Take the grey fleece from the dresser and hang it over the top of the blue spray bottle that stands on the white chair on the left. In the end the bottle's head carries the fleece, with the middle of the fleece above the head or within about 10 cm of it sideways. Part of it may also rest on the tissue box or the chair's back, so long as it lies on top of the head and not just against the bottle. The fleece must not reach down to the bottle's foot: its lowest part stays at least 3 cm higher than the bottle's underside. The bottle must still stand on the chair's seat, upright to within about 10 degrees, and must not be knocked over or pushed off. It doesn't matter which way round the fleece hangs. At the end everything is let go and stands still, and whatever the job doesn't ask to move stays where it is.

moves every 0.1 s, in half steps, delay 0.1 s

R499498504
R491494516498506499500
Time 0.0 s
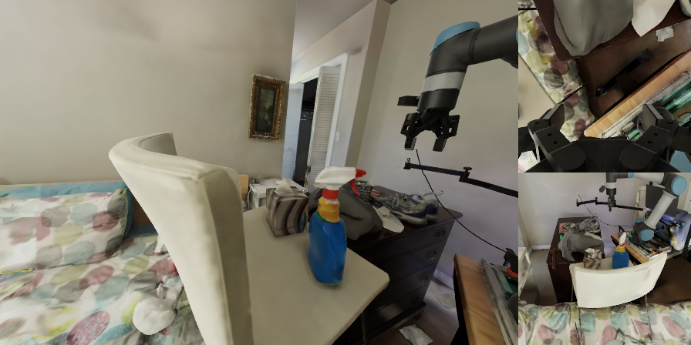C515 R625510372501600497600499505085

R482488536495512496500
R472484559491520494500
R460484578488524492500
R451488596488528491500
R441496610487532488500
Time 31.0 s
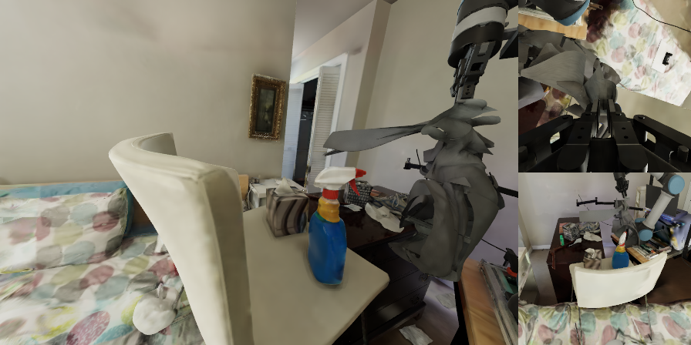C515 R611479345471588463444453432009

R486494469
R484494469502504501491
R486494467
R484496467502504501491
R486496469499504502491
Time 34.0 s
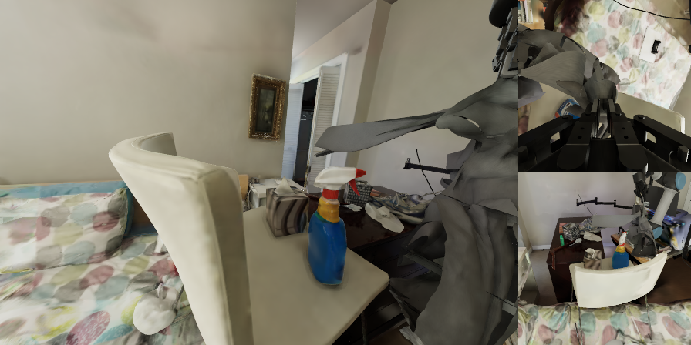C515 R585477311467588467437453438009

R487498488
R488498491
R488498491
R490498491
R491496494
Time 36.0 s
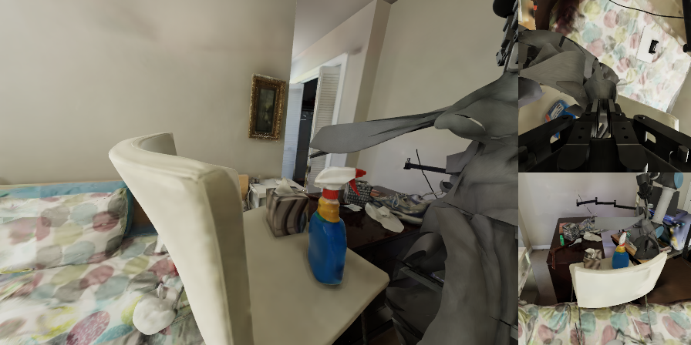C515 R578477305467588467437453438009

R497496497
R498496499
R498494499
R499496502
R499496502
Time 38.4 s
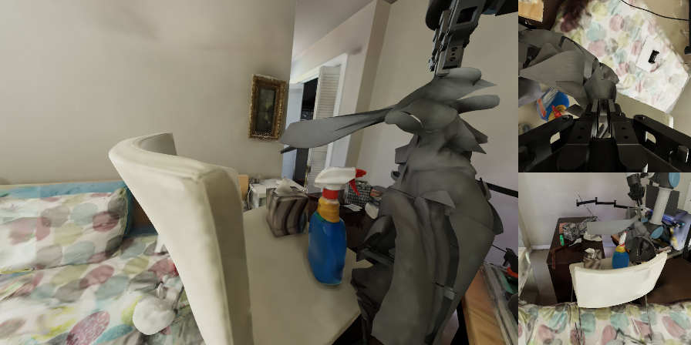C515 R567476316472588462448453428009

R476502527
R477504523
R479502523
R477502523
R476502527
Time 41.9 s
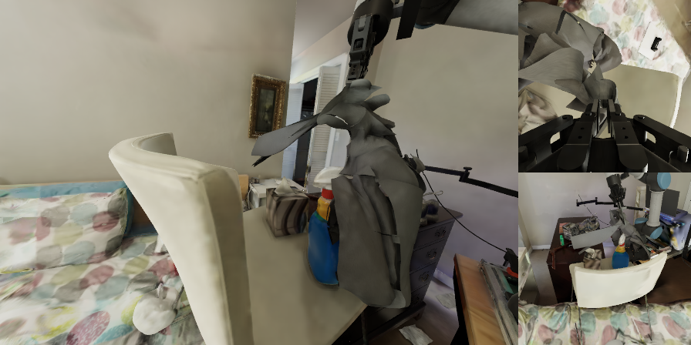C515 R546475340472588462448453428009

R496504507
R496504507
R496504507
R496504507
R496504505
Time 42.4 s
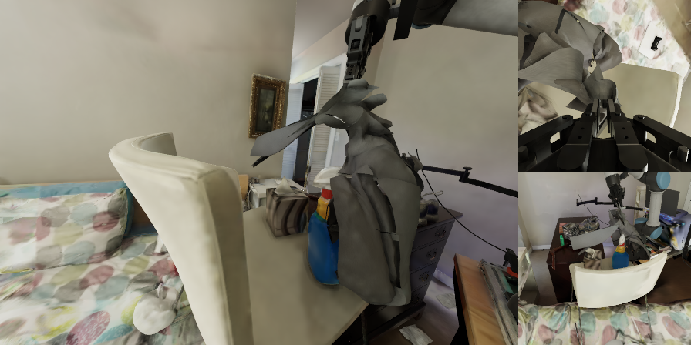C515 R545474341472588462448453428009

R497504503
R499504502
R499504502
R499504502
hold
hold
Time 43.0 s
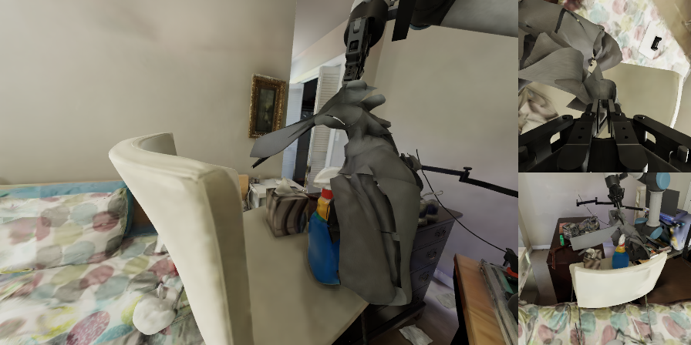C515 R545475342472588462448453429009

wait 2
R495500511
R490500522
R486500529
R486500529
R486500529
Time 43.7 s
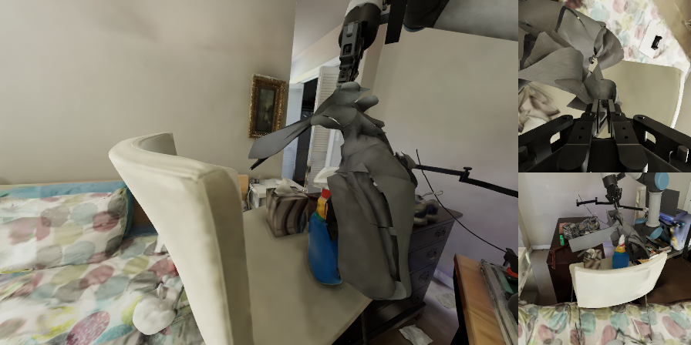C515 R543475345472588462448453429009

R486500529
R486500529
R488500528
R489500524
R492500521
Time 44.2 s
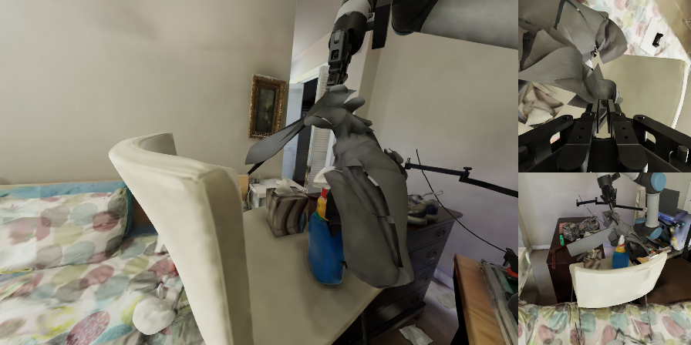C515 R540475352472588462448453429009

R493502519
R495504519
R495504517
R496502515
R496502514
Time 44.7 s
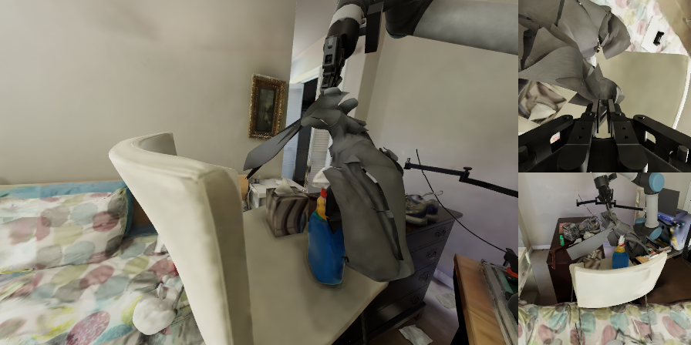C515 R539476355472588462448453429009

R496502514
R497502512
R497502510
R497504510
R497504510
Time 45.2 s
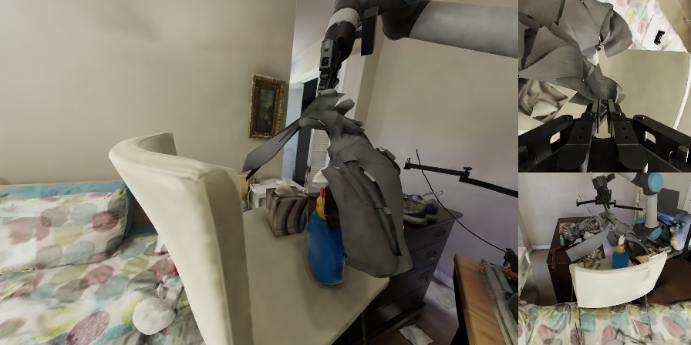C515 R538476358472588461448453429009

R497502510
R498502508
R498502508
R498502508
R498502508
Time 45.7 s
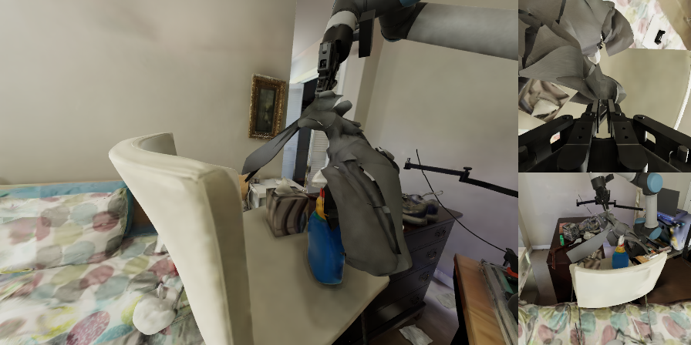C515 R538477359472588461448453429009

R500502506
R500502506
R500502506
R498502508
R498502508
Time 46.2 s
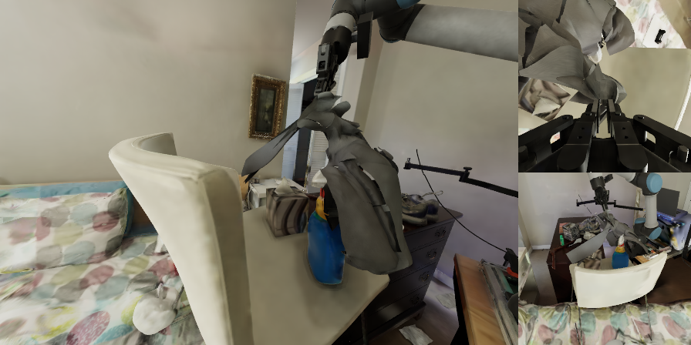C515 R537477360472588461448453429008

R498502508
R500502506
R501502504
hold
hold
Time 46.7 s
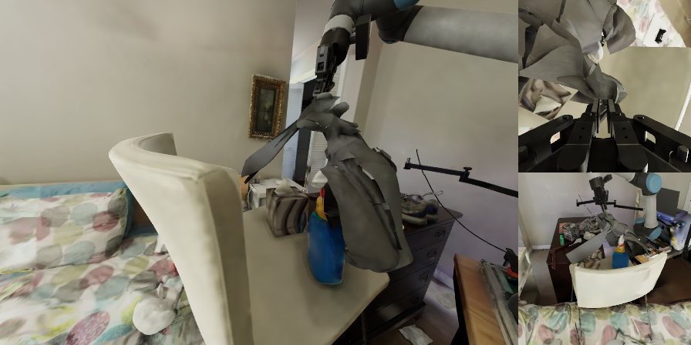C515 R537477361472588462448453429008

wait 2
R493508502
R487514503
R484518504
R485516500
R488514499
R488514497
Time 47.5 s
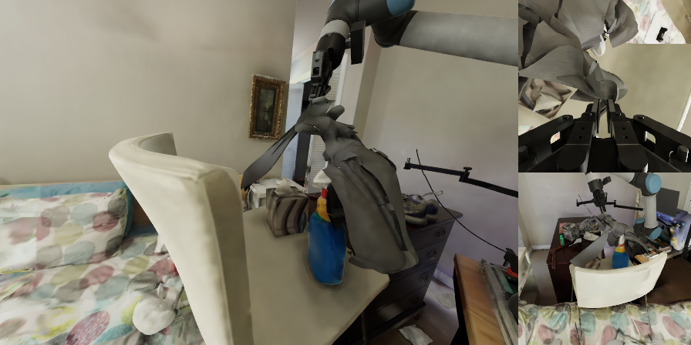C515 R535480363472588462448453429008

R492514500
R492514498
R492514498
R492512498
R492510498
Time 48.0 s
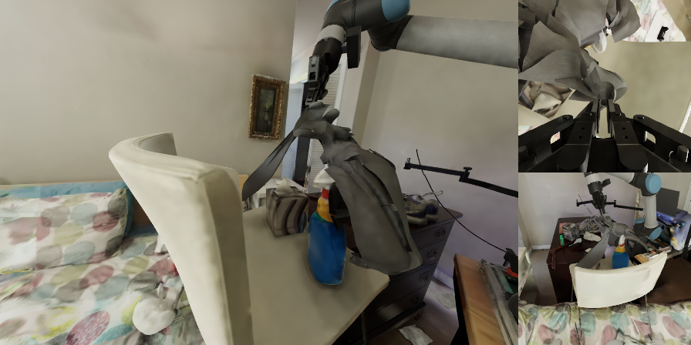C515 R533482363472588462448453429008

R495510496
R495510496
R495510496
R495506496
R495506495
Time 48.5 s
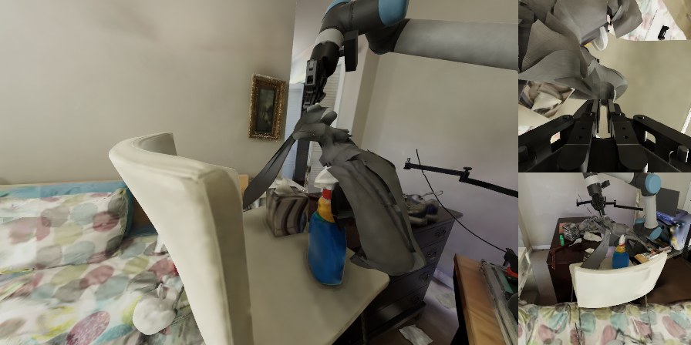C515 R532484363472588462448453429008

R497506495
R497508495
R497508497
R497506497
R497506497
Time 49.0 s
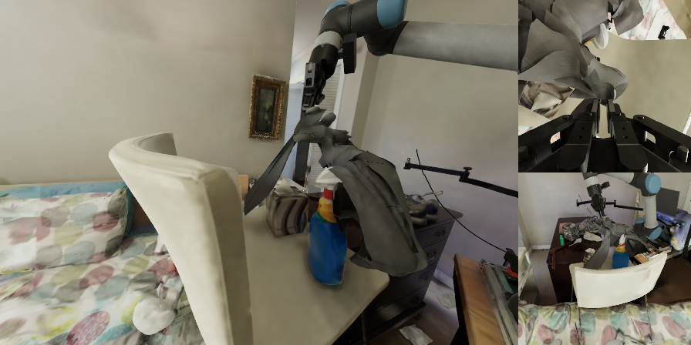C515 R532485364472588462448453429008

R497506495
R495508495
R495506495
R497506497
R497504497
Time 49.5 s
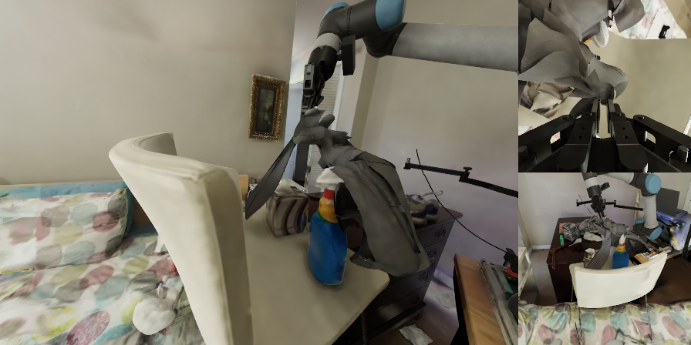C515 R531486364472588462448453429008

R497504495
R499502496
R499502496
R499500496
hold
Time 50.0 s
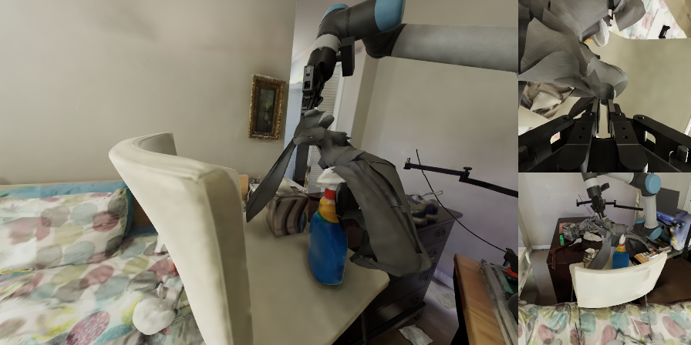C515 R531487364472588462448453429008

hold
hold
hold
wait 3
R500498500500500500540
R500498500500500500540
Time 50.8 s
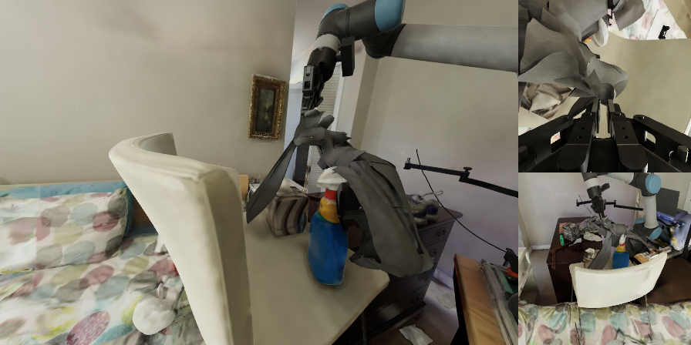C515 R531487363473588462448453429009

R500498500500500500540
R500500500500500500530
R500500500500500500518
R500500500500500500506
hold
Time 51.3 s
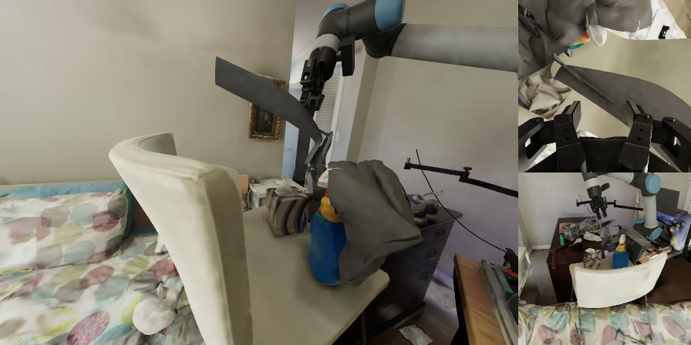C515 R531487363472588462448453429051

hold
hold
hold
hold
hold
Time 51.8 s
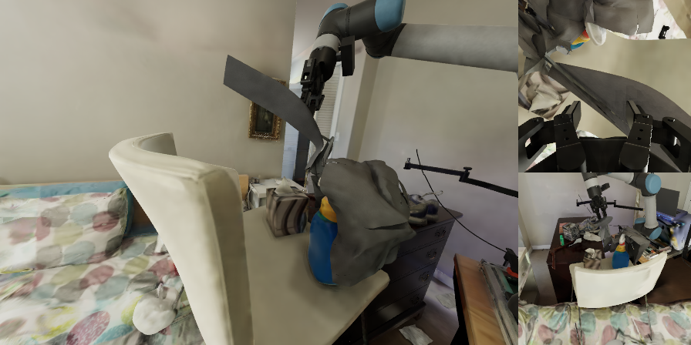C515 R531487363472588462448453429051

hold
R504492507
R506482514
R510476524
R510478525
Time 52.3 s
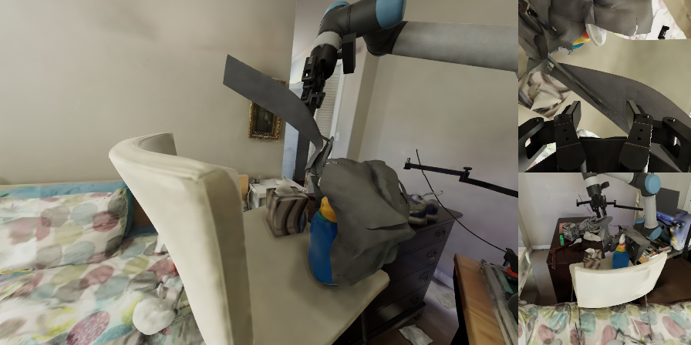C515 R532485364472588462448453429051

R508484523
R508484523
R508484525
R509482529
R509482527
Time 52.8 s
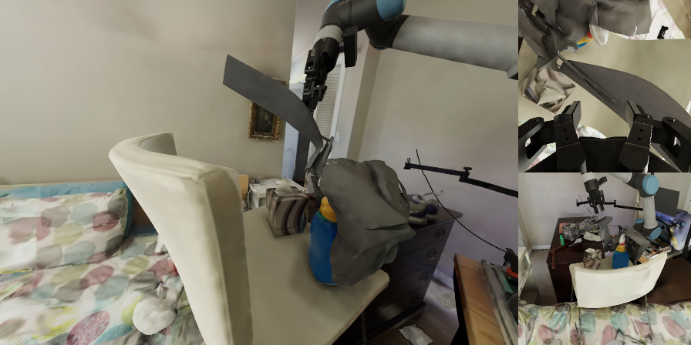C515 R534479368472588462448453429051

R510486525
R513492522
R517498521
R519498520
R520496518
